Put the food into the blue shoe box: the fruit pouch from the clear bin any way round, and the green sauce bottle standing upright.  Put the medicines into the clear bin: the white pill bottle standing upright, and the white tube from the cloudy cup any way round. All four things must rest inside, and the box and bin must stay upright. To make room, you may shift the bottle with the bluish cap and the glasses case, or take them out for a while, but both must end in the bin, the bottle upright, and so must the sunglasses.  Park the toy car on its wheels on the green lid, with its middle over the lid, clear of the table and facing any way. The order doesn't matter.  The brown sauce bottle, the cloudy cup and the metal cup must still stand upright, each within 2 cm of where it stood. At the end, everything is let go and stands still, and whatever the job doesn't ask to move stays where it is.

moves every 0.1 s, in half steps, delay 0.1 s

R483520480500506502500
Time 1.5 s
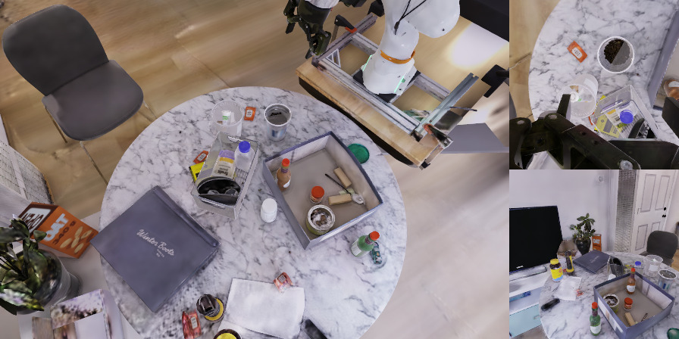C563 R528662428483597515555522420088e639580484

R466542458503510506500
R439574426503520510500
R418598404508526513500
R400612393510530513500
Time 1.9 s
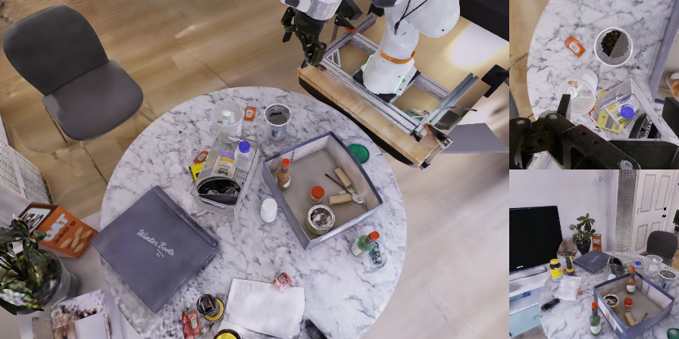C563 R525667422481597515550523417088e634579479

R389616384510532513500
R383616381508532513460
R380614379508532513460
R380614377506534515460
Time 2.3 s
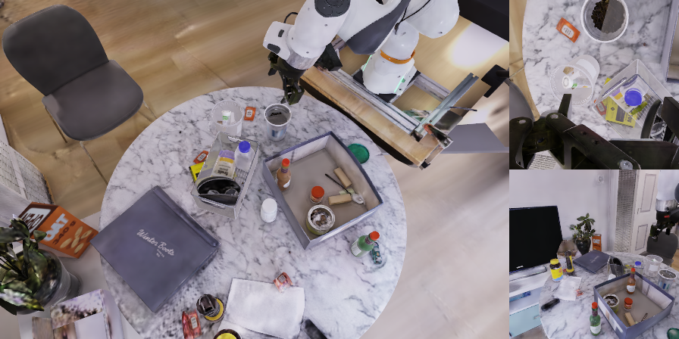C563 R513684407477595522536530412081e614578464

R380614375506534515460
R380614373506534515469
R381614371506532515480
R383616373508534515490
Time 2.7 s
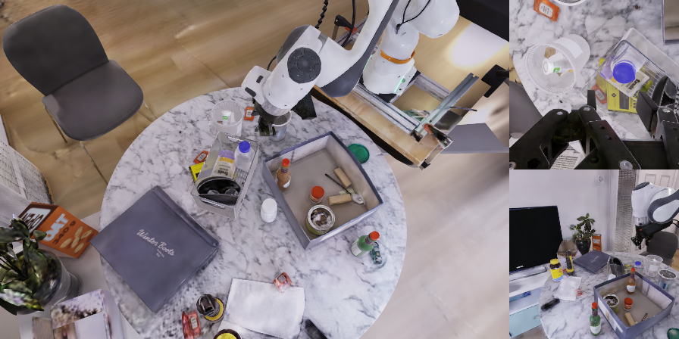C563 R498701390474592528519534408040e591586448

R386616376510534517500
R392610392510532517500
R400606405510530515500
R419590437510524513500
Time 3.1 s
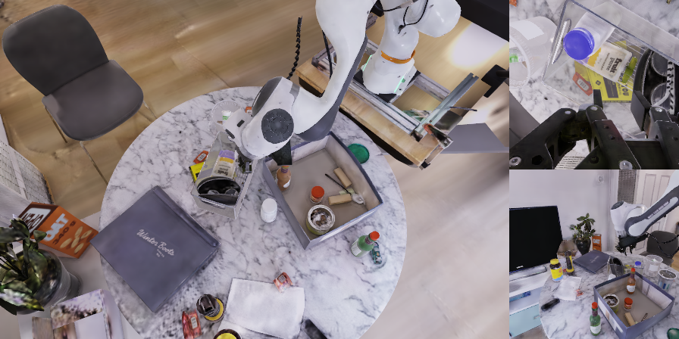C563 R485719373473590534503536407034e574604432

R434576461510518511500
R453544480509512509500
R468516490507508507500
R479494495507506507500
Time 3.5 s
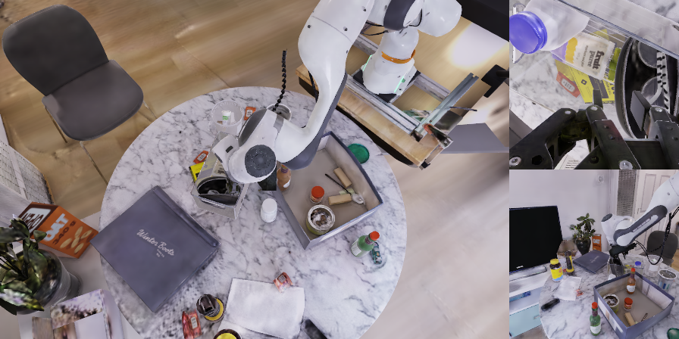C563 R478732367473589537495538407034e567618424

R486484498505504505500
R490484499507502505500
R494488503507502505500
R496494503505502503500
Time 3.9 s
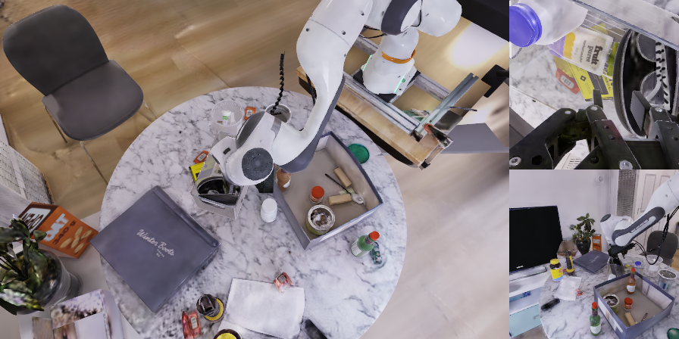C563 R476731367473588538494538408034e566620422

hold
hold
R496502503
hold
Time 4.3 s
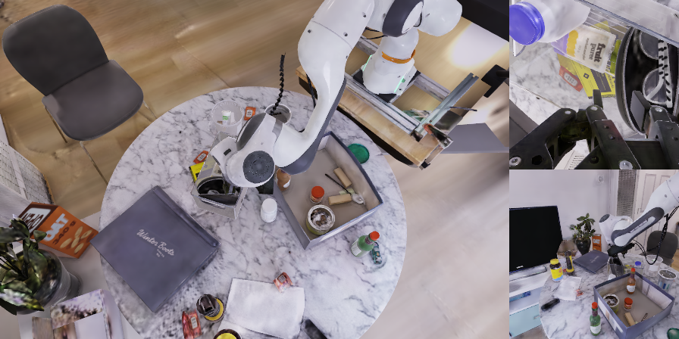C563 R476731367472587540492540409034e566621422

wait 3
R495512505502500500500
R486524512504500497500
R482548517
R478566519
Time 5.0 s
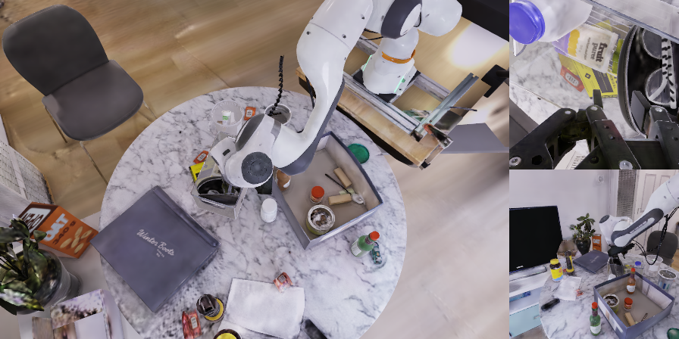C563 R475732368472587541492541409034e566622421

R478578519
R478584515
R479574507
R480560503
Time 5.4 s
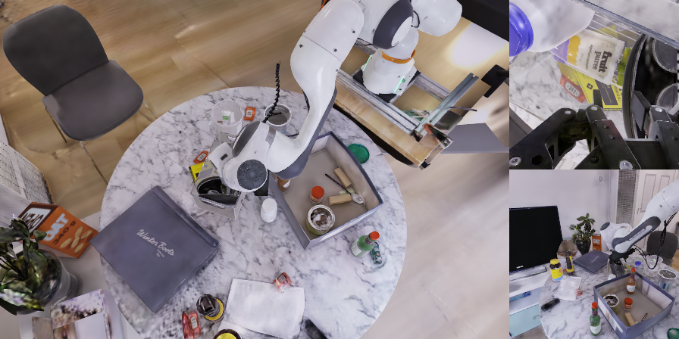C563 R473743372473586544492544410034e564628420

R484540498
R487520494
R489508491
R491504491
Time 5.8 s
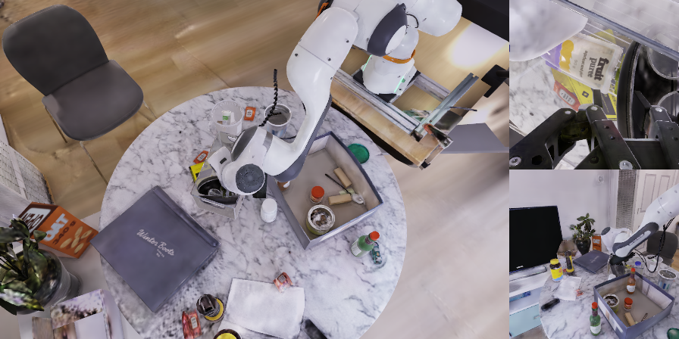C563 R472748373473586544492544411034e562632419

R491504493
R493506495
R495506497496498501466
R498504498498498500466
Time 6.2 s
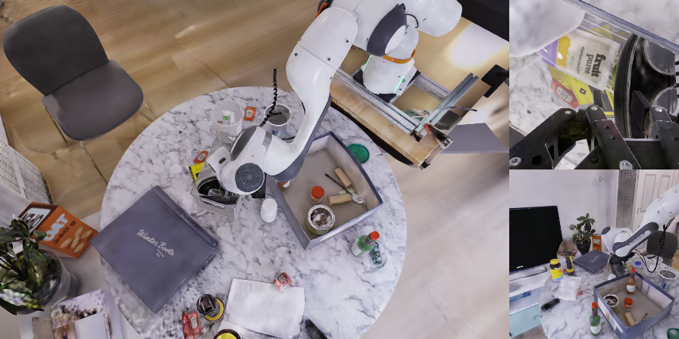C563 R471748372472586543492543410033e562632419

R502504500500498500469
R504502499500500498479
R504500499500500498489
R504500499500500498490
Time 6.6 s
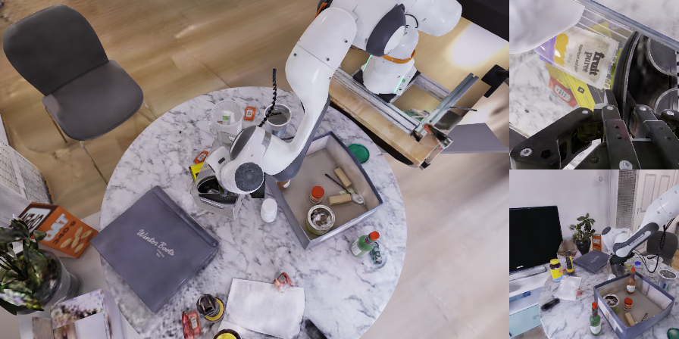C563 R471749372472586542493542410011e562632420

R506468499500500498490
R506436501
R506384503
R509338509
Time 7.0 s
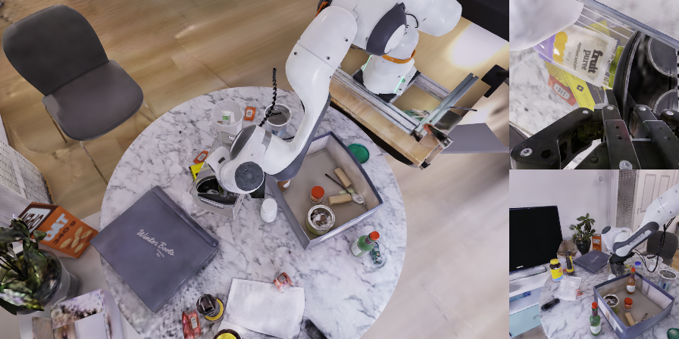C563 R470746371471586541492541409011e562630420

R516308514
R525296517503500494490
R533300522503500492490
R536308523503500492490
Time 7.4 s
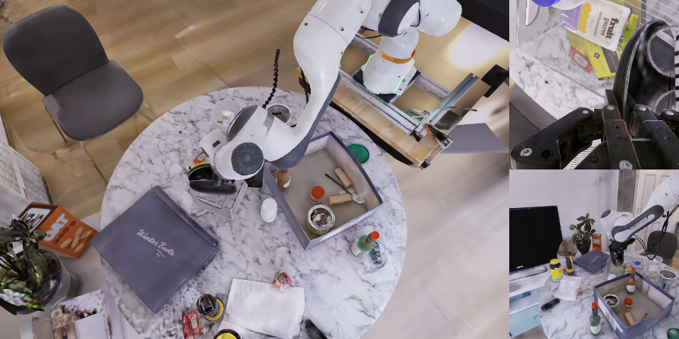C563 R468721370469586541491540409011e566620423

R549320536504500485490
R561330544505498479490
R593384576506498471490
R621432602506498467490
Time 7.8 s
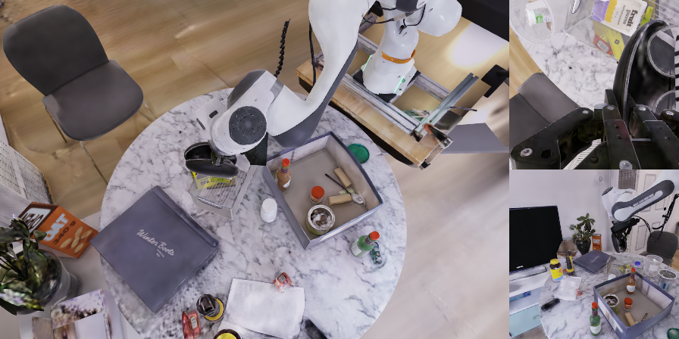C563 R472695373473587542492541409011e572608429

R645480625507498465490
R659504640507498465490
R667512644505498465490
R669512642504498467490
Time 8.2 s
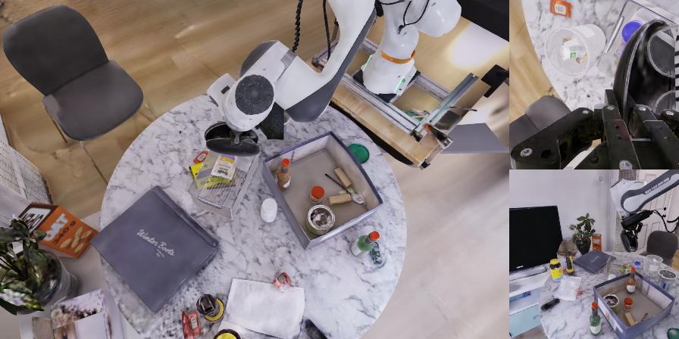C563 R487691387486588545498545411011e579596437

R667508640502498469490
R662508637500496470490
R660508635498496470490
R658510634498498470490
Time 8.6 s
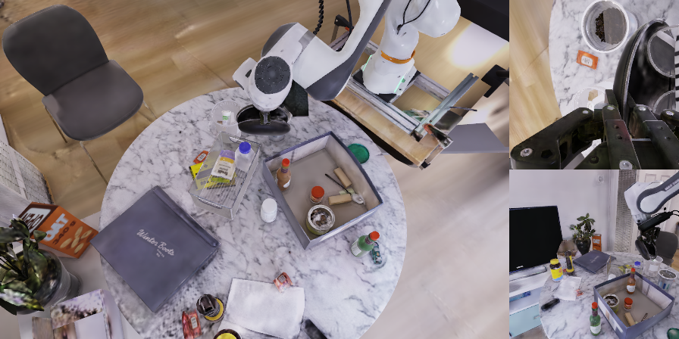C563 R508695407500587549504549413011e590586447

R656510632496498470490
R653510630496498472490
R651510629494498473490
R651510627494498473490
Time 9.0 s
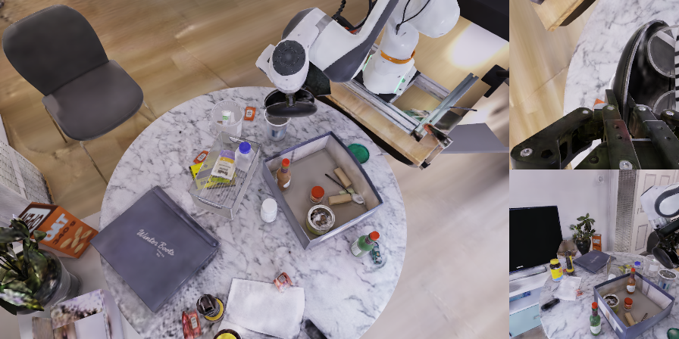C563 R529698426513585552511550414011e601580456

R648520623494500473490
R646530619494500473490
R616572591494500475490
R588610565493500477490
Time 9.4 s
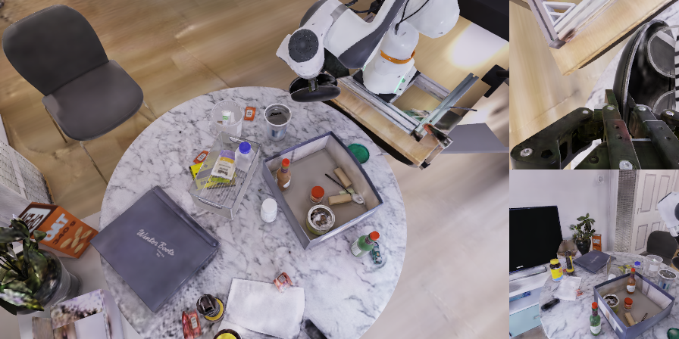C563 R548703444524581553518550416011e610578463

R553644533492500483490
R530662514494500487490
R513660506497502490490
R503654504499502492490
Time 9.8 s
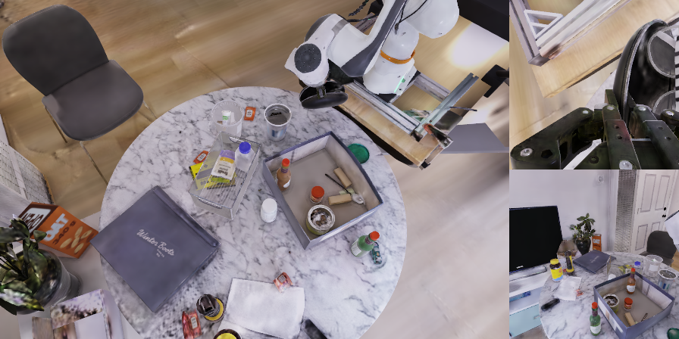C563 R557723449529581551522546414011e604579461

R497628505
R493604505
R486562504
R484530502
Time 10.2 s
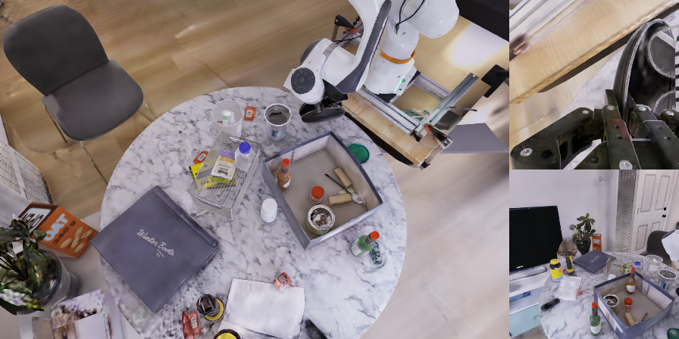C563 R559742450531581550524544414011e589585452

R482508502
R484496502
R488494504
R496494503
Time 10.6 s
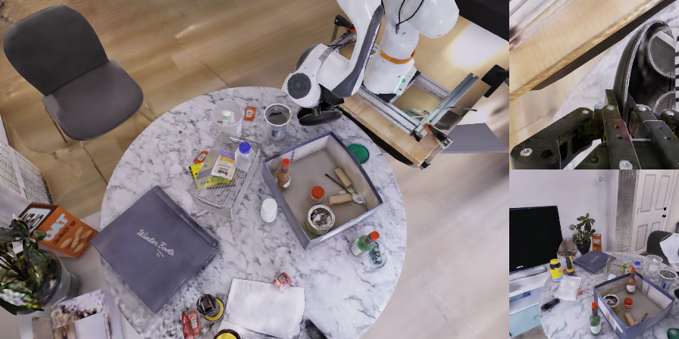C563 R557745450532581550523545413011e585588450

R501496504
R505496503
R504496501
R504496501
R504496501
R504496501
R504496501
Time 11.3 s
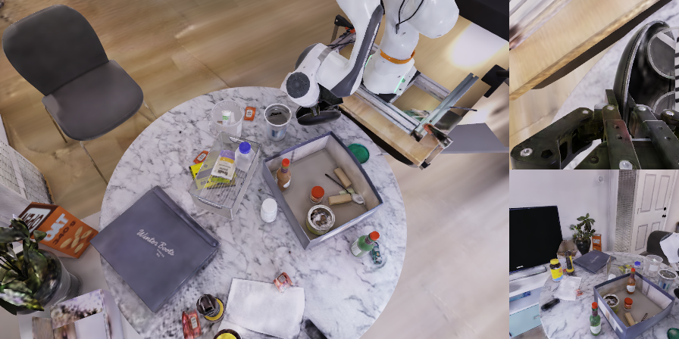C563 R557745450532581550522545414011e585588450

R502496500
hold
hold
hold
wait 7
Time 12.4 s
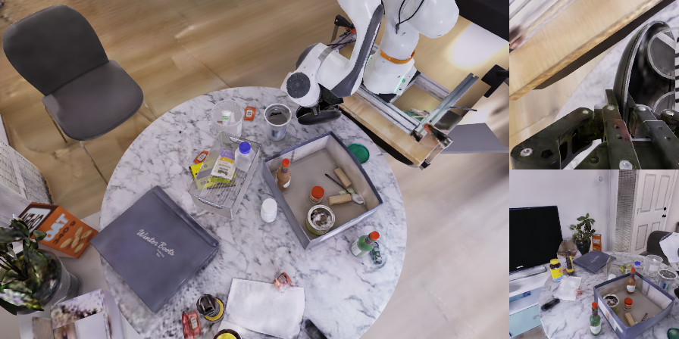C563 R557744450532580551523545414011e585588450

hold
R502526500
R502552500
R502566500
R500576498
R497564496
R493548495
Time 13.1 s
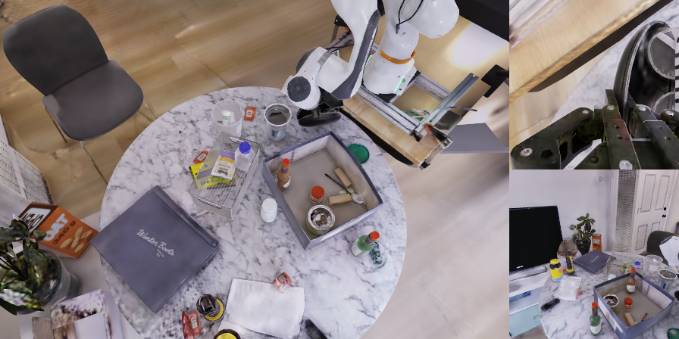C563 R558749451532580551523546414011e582590448

R489534493
R489526491
R491520493
R495514497
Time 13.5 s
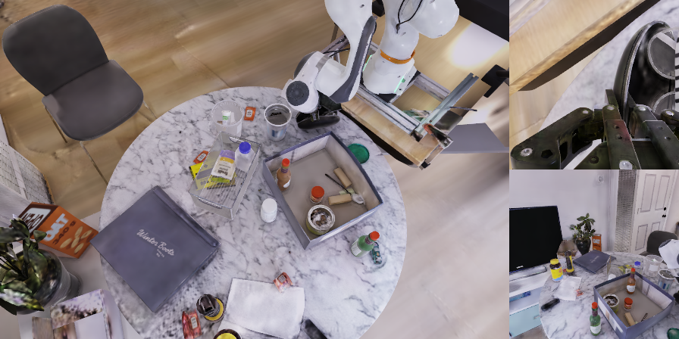C563 R557753450532580551523546414011e578592446

R498506498500500500522
R500502500500500500522
R500498500500500500522
R502496500500500502512
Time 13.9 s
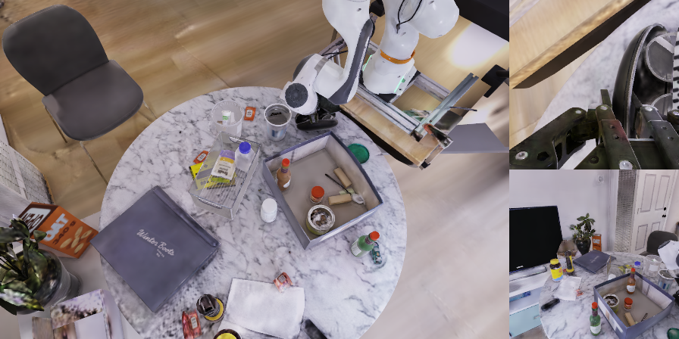C563 R557755450532580551523545414020e577594445

hold
hold
R502496500
R502496502
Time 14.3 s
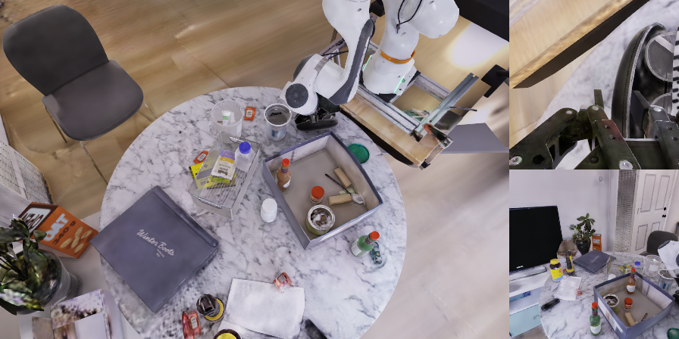C563 R557755450531580551522546414033e577594445

R502496502
R502496502
R502496502
R502496502
R502496502
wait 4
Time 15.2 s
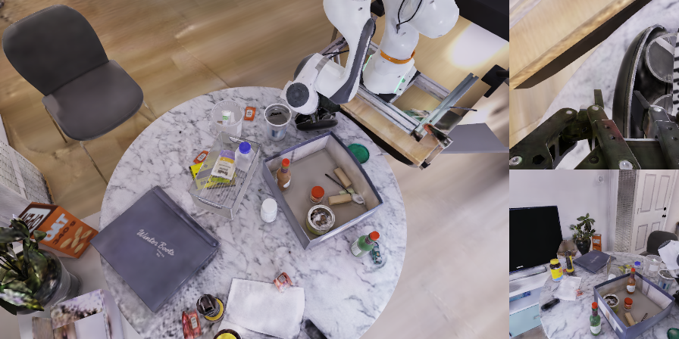C563 R557754450531580551522546414033e578593446

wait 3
R492474487
R484446474
R473398465498504502500
R468358460495506505500
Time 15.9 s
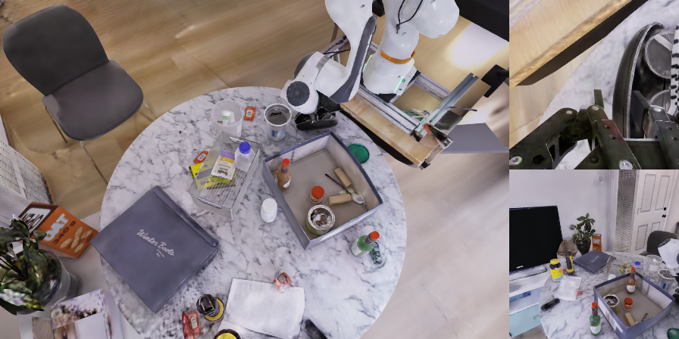C563 R555751449530581550522546414033e580591447

R441358438491510509500
R418372418488510512500
R396408401488512512500
R384442389487512510500
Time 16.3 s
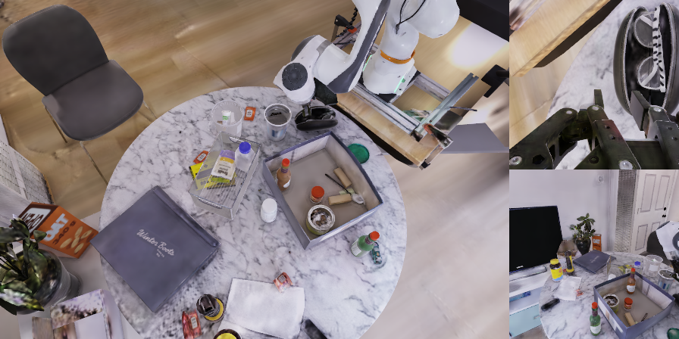C563 R547735442525585547514544412033e591584453

R377470384489514508500
R372488380489514506500
R370498379491516505500
R368504375491518507500
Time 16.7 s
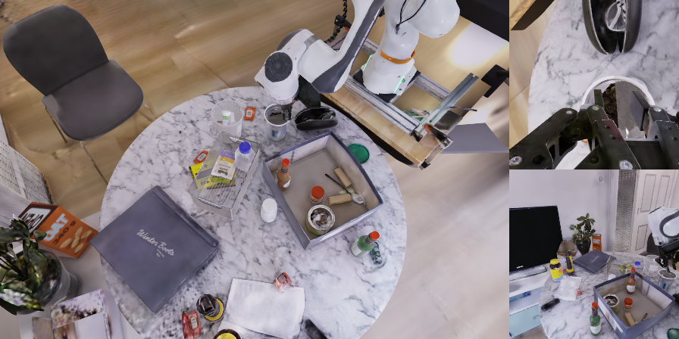C563 R525724424516592537504537407033e590585452

R365506373491518507500
R365506373491518507500
R365506373491518507500
R363506374491518507500
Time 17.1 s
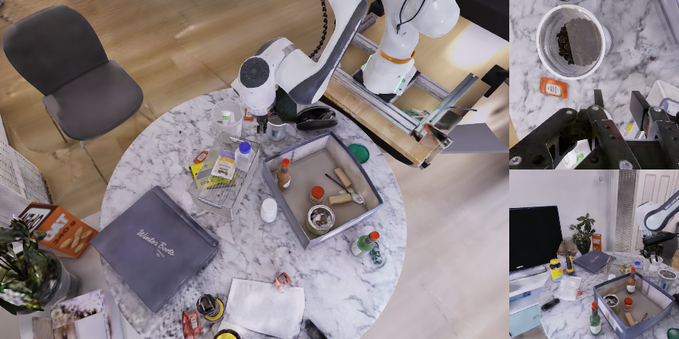C563 R505721408509595529494530405033e581591445

R361512374491518507500
R361518374491520507500
R366552379489520508500
R371586387489518508500
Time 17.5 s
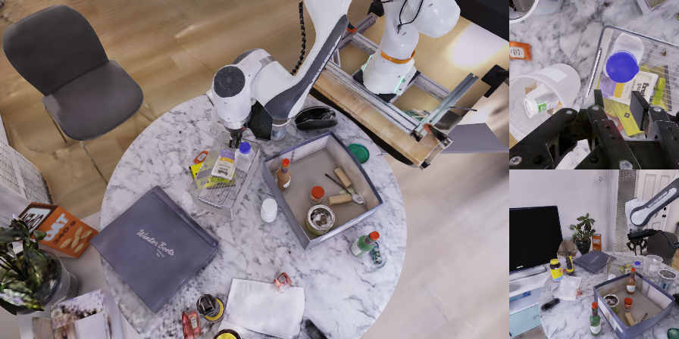C563 R484718390501597523484523404033e572601438

R401636413489518508500
R424674434489518510500
R452686458491514505500
R472680476494508501500
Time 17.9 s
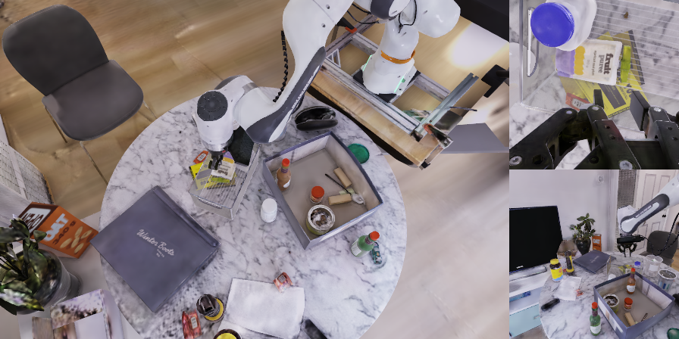C563 R471733379495598518476516404033e563616431

R482646484496506499500
R484616488
R486576490
R489548491
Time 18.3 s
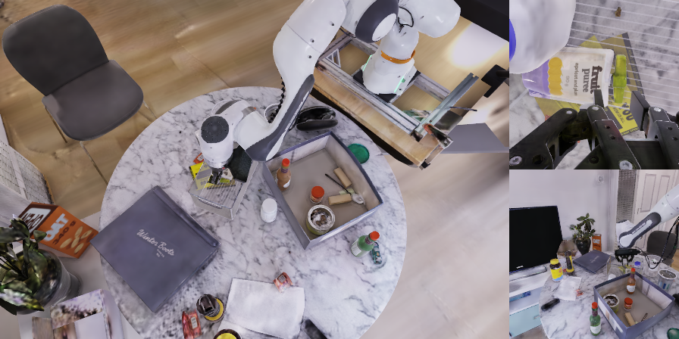C563 R469752377494598517474515405033e558628427

R491530493
R495524495
R497522496
R500520500
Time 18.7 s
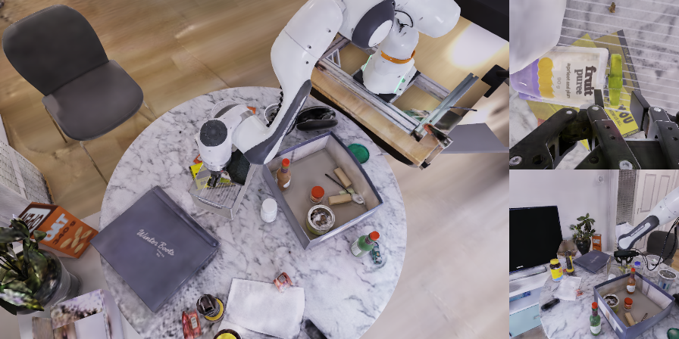C563 R468755376494599516473513405033e557631426

R502512502
R502504502
R504498501
R505494503
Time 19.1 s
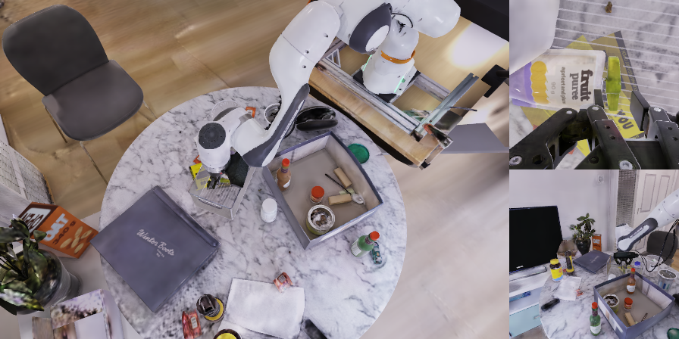C563 R468758376495599515472513405033e556633426

R505494503
R505496503
R505496503
R504496501
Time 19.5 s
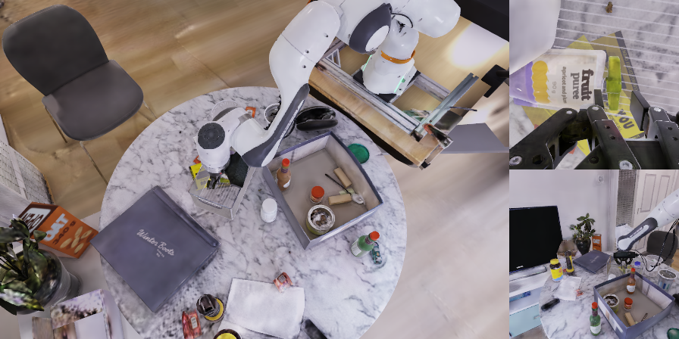C563 R468757376495599516472514405033e556634426

R504496501
R504496501
R502496502
R504510501500498500500
R506524501
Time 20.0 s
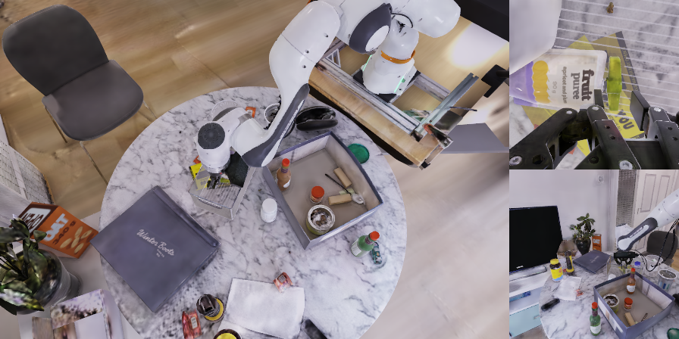C563 R468757376495599516472514405033e556634426

R506534501
R504542499
R500538498
R497528494
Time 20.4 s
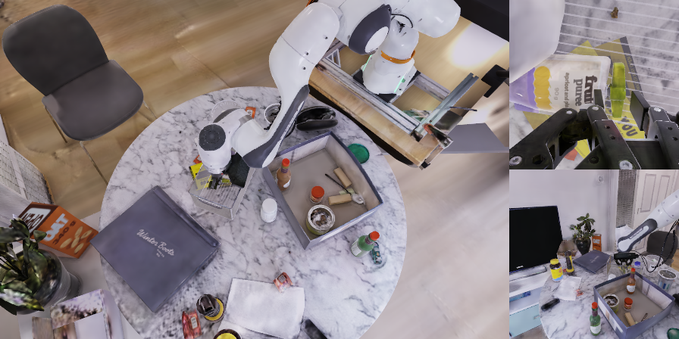C563 R469760377497599517473515405033e556634426

R493520493
R488514489
R488514489
R488514489
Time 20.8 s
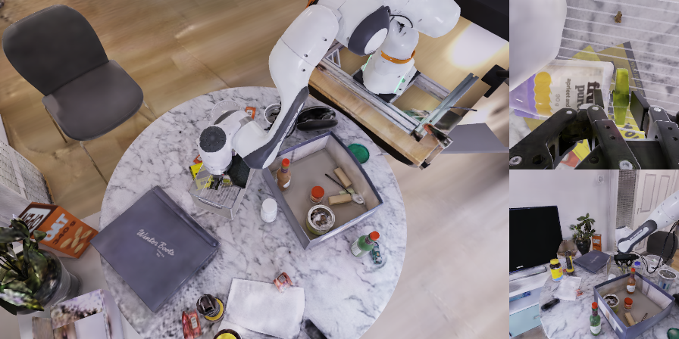C563 R470761377497598517473516405033e556635426

R489512491499498504468
R491510493498498502468
R494506497500498502471
R494502499500498502481
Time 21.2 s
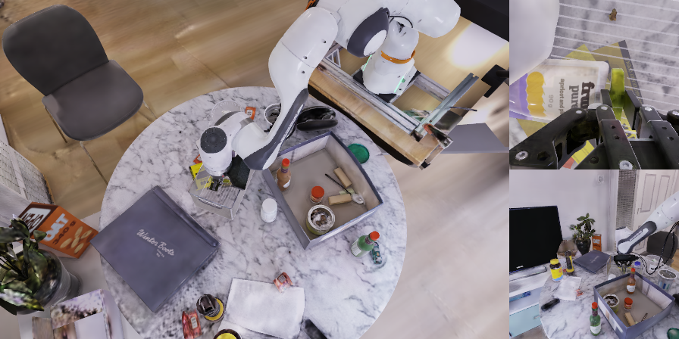C563 R469763376496599516473514405019e556636425

R498472500500498500483
R498442502500498500483
R503390504500500500483
R507344507
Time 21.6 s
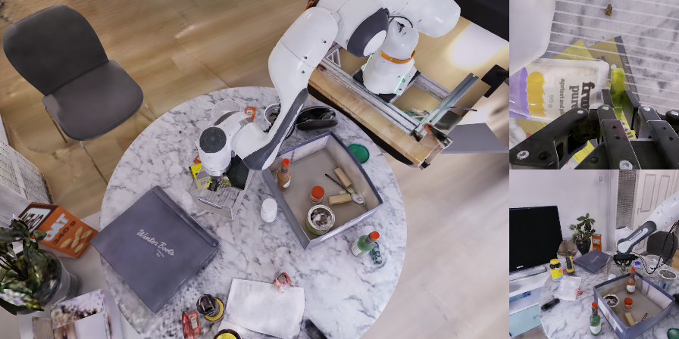C563 R468761375495599515474513404018e556635426

R516310514
R527294522503500495490
R548296526503506494490
R566304527503510494490
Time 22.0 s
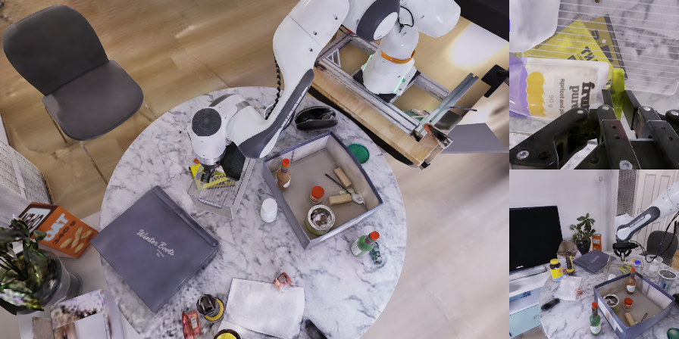C563 R464738373492599514473511404018e560624428

R603328526503516494490
R633348524501518494490
R670386521501522494490
R695414522501524494490
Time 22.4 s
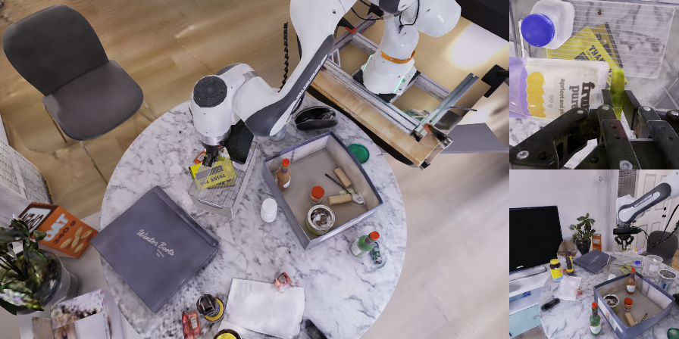C563 R472713372493599513469510405018e568609432

R711440525501524494490
R718456526501524496490
R716464527500524498490
R711466525498524500490
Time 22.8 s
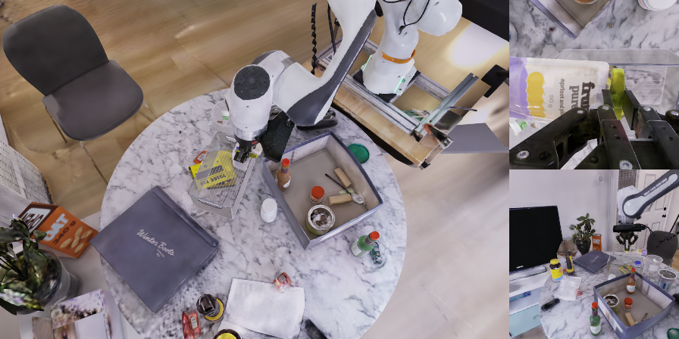C563 R497705370496599514461511409018e582595436

R707484524498524500490
R701500525496524503490
R673546527496524503490
R647586528496526503490
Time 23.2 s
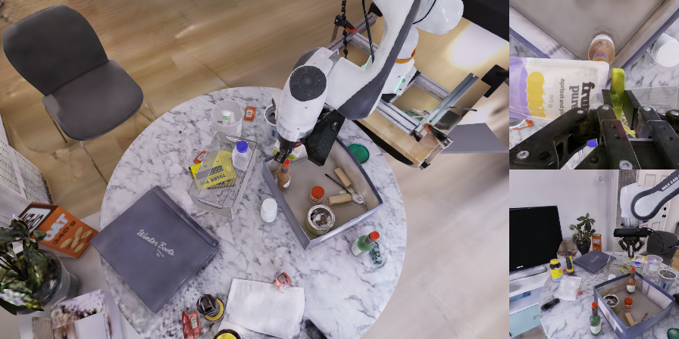C563 R524705368497599514453511413018e594587442

R601612532498522502490
R563622532498518500490
R534606528500514502490
R517590520500510502490
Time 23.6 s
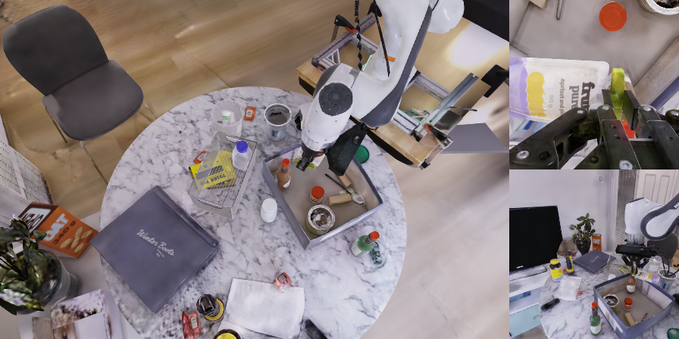C563 R539721369498599512445509417018e596586441

R508554515502506502490
R504524514
R504502514
R502490512503504504490
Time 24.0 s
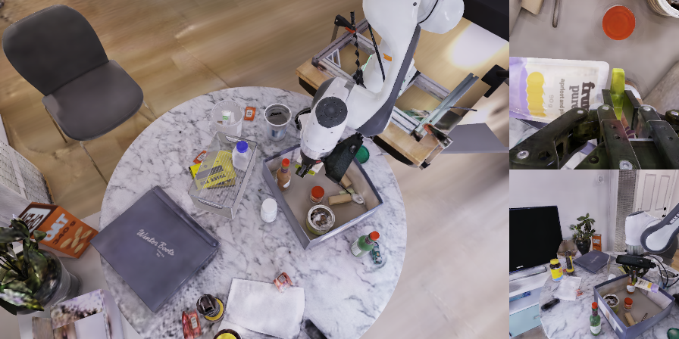C563 R540731370500599512444509418018e592589437

R502488512503504504490
R504488512
R506488511
R508490511
